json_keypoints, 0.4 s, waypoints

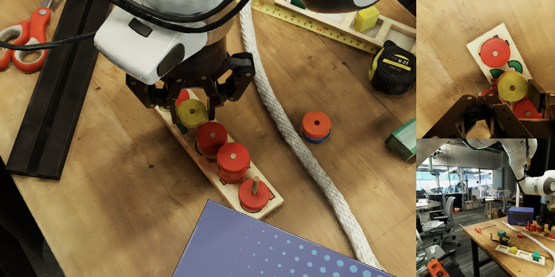R 715 -100 46, 0 0 -100, -81 58 0, 36. Camera 911 149 571, -31 -35 -88, -75 66 0
{"arm": {"points": [715.3, -100.0, 165.5, 737.9, -116.3, 45.5, 692.6, -83.7, 45.5]}}

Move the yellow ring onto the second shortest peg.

{"arm": {"points": [713.6, -99.7, 158.9, 722.8, -106.1, 39.0, 706.3, -94.3, 38.8]}}
